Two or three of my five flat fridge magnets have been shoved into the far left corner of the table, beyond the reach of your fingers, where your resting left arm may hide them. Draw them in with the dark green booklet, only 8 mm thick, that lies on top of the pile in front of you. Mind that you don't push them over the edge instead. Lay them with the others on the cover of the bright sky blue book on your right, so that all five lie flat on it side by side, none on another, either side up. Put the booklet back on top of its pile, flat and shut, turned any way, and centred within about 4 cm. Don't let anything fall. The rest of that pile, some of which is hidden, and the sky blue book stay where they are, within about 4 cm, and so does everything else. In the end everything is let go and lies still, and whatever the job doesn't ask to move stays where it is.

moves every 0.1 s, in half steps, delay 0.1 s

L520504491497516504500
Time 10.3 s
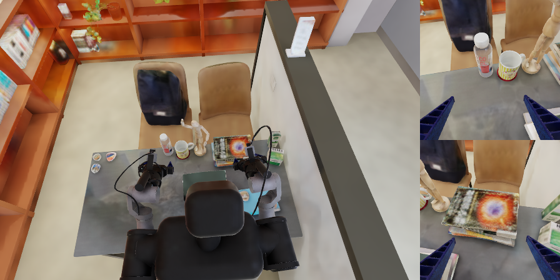C560 R541780388482560578597498524104e559773285 L431777381505557582600502493104e426774274

L539506482493530505500
L547510471491540509495e425480503
L555508470490546511495e420474510
L558510468488548512494
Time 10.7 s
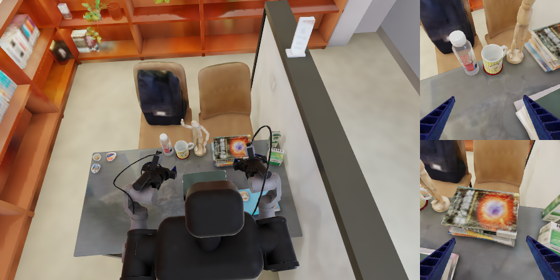C560 R541780388482560578597498524104e559773285 L442779375524562574594505465100e418771275

L559510469488550510500
L559510471490548511494
L559510471490548511500
L561510469488550510495
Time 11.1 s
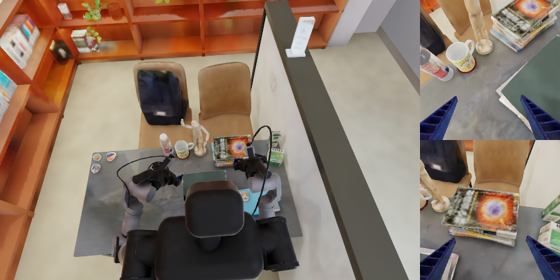C560 R541780388482560578597498524104e559773285 L455781369544570557574507433093e409766281

L557510470488548510500e467466556
L559510471488548510495e469462558
L559512471490550511500
L559512469490550511494
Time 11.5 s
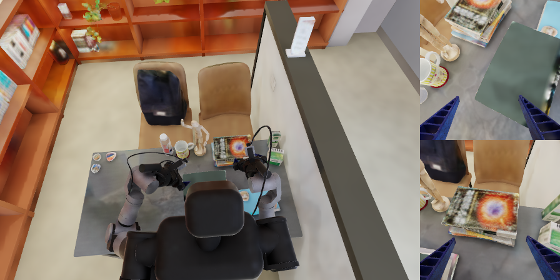C560 R541780388482560578597498524104e559773285 L468783362555577532545505411087e405760293

L558510468488548512500e497460570
L553508474490544511500e496454568
L544508480493538509500
L524506488495520505500
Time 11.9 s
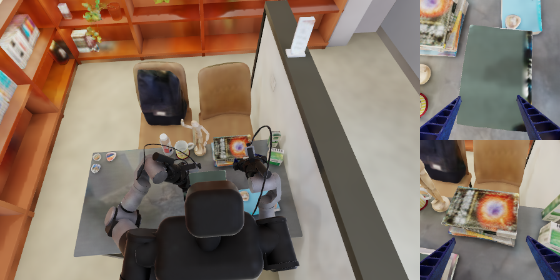C560 R541780388482560578597498524104e559773285 L478784356556582509514501401083e405754304

L509502497498506502500
hold
Le494494501
Le492494501
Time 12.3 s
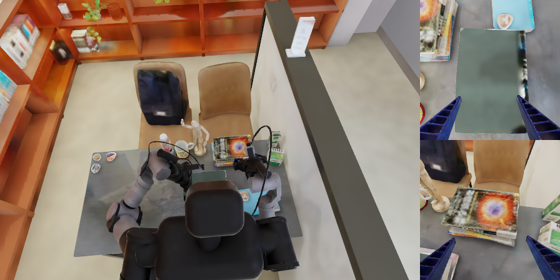C560 R541780388482560578597498524104e559773285 L480785356556583506512500401083e406753307

hold
hold
hold
L534508501500500498500
L566518504501500494500
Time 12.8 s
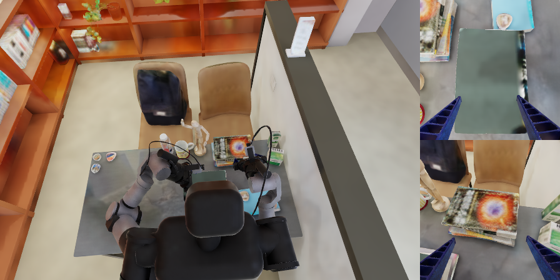C560 R541780388482560578597498524104e559773285 L481785356556583507513500401083e408753308

L601526501501504492500
L616532506501504492500e563514526
L627532503499504492500e573512525
L621534505499502492500
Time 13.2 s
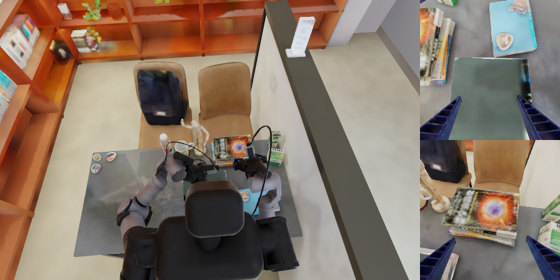C560 R541780388482560578597498524104e559773285 L504791358561579507511500401083e420756311

L607538504499502492500
L588544504501502494500
L550544502
L518544499e502498502
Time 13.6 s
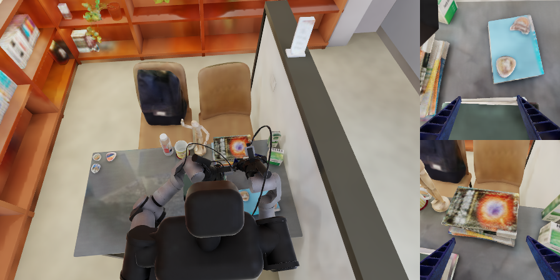C560 R541780388482560578597498524104e559773285 L522799358565576506509501400083e430758313

L484528500e475494502
L464512496
L462500496
L460500496
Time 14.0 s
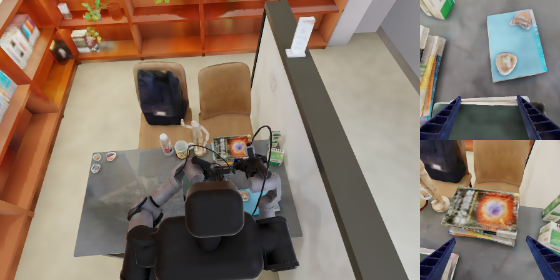C560 R541780388482560578597498524104e559773285 L518802358565576506509501400083e426758312

L456504497
L456506497
L462476498506502501500
L466448497514504500500
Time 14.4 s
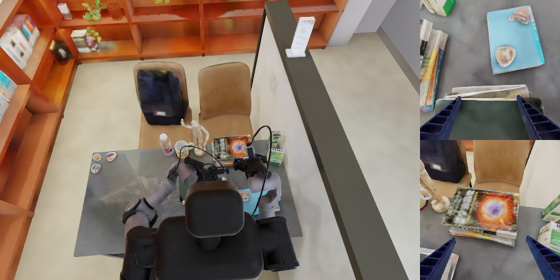C560 R541780388482560578597498524104e559773285 L511800357565576507509502400083e419758308

L454448497533510493490
L436468494548516489490
L422484492550514490488
L425480490550514490493
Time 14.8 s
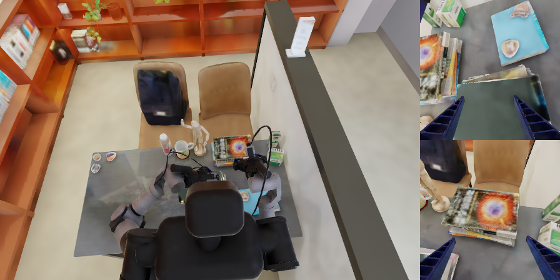C560 R541780388482560578597498524104e559773285 L499792357571567523500532405071e404756298

L423482490550514490491
L423484490550514488494
L420490492550514490490e358274527
L409492486556516490493e397248567
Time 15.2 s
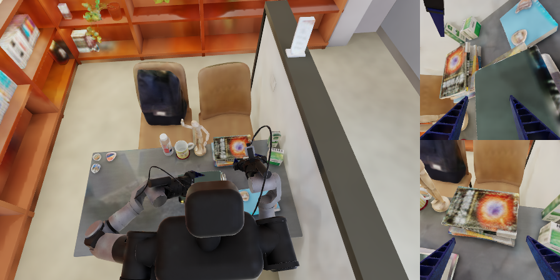C560 R541780388482560578597498524104e559773285 L488788356579551535495562421060e387744287

L383498486562516489491e438294549
L352502487571516487494e460362512
L335510479573518485491e476434482
L338522463573522485494e488498470
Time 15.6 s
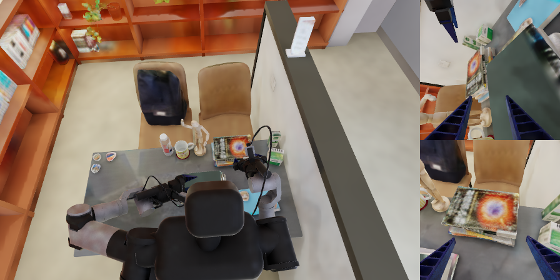C560 R541780388482560578597498524104e559773285 L473787357585530544495586449049e378724292

L346544452569524488491e505554470
L356562451562524489494
L411576472550516492500e552624494
L466580495541512494500e578638506
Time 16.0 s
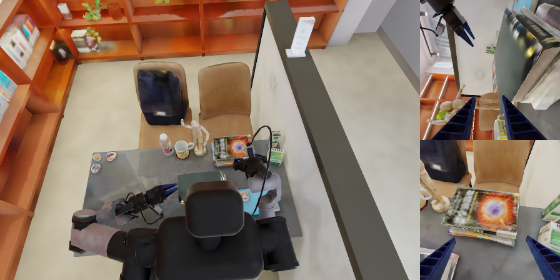C560 R541780388482560578597498524104e559773285 L450796350593504537499600491040e381733289

L491548507521502497500
L489516508506498503500
L494500501
hold
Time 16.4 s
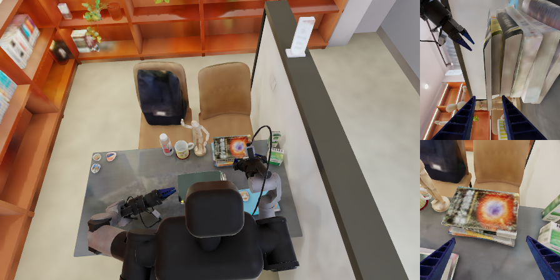C560 R541780388482560578597498524104e559773285 L450802351593500536500600499040e388746290

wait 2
L517500505500498500492
L537500512500496500492
L545496513500496498490
L545498511500498498493
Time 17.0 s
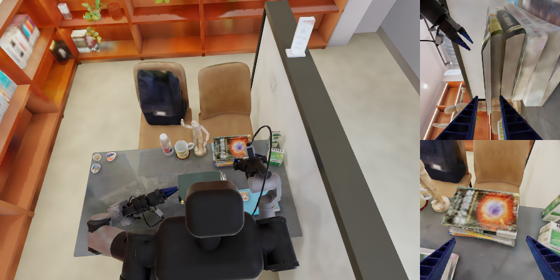C560 R541780388482560578597498524104e559773285 L455802353593501538499600500030e388747289

L531498507500498498470
L516498502500500498473e505516481
L506500499500500500487e505514481
L502498502500498498494
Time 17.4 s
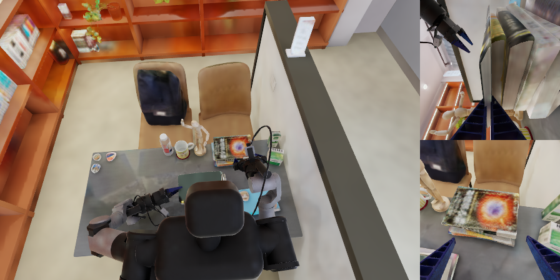C560 R541780388482560578597498524104e559773285 L459802354593500537500600500008e389749287

L499498504500498498494
L500498502500498498494
L500470502
L500442500
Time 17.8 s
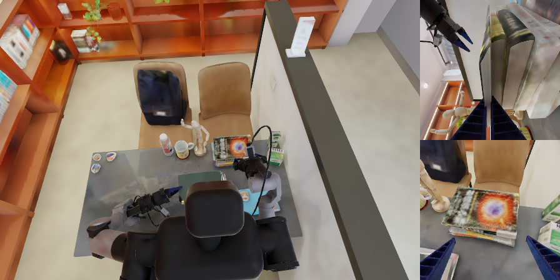C560 R541780388482560578597498524104e559773285 L459801354592501539499600499008e388748286

L502452500
L506480499
L502496498
L502496500
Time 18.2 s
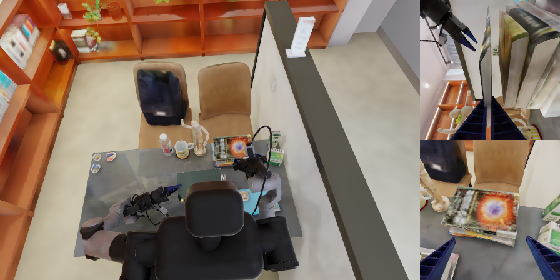C560 R541780388482560578597498524104e559773285 L459795354592500539500600500008e384743283

L502496500
L502496500
L502496500
L502496500
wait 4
L460496494493488503494
L421494490489476504494
L381496482485464508494
L370492478481458507494e465444399
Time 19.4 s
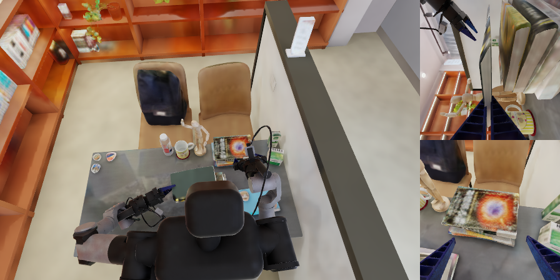C560 R541780388482560578597498524104e559773285 L445793353585504553500600493008e380737275

L362492477479458507494e473438401
L360490478481456507494
L361492485478454509494
L368492490476452508494
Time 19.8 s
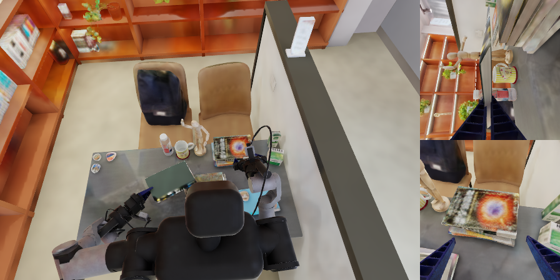C560 R541780388482560578597498524104e559773285 L416791349563517576500597477008e375724258

L380488504478452509494
L387488513478452509494
L399488525478450509494
L406488532478450509494
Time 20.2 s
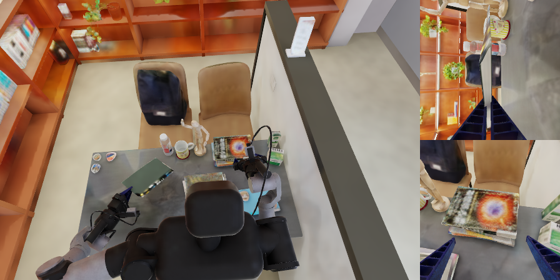C560 R541780388482560578597498524104e559773285 L391790352530535589506592462008e377719245

L415482541479450507494
L420480548478450509494
L427476555480450509494
L429474564482450509494
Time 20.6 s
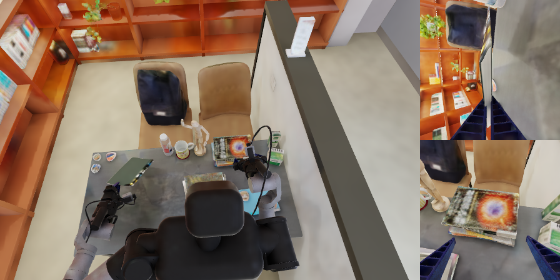C560 R541780388482560578597498524104e559773285 L372789361491553584519584449008e385736242

L430474570481446507494
L436472573481448507494e477544636
L442476572482452509494e466510653
L437484565478452513494
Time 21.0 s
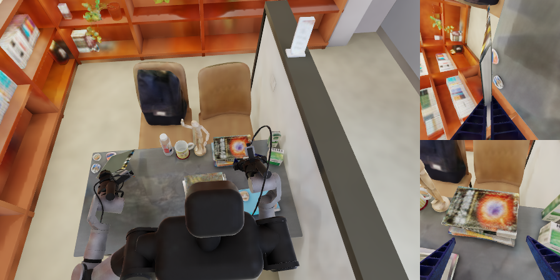C560 R541780388482560578597498524104e559773285 L360786372462562569533579448008e388749261

L439488565476450508494
L439482567478450509494
L435486567478450509494
L434492563477452507494
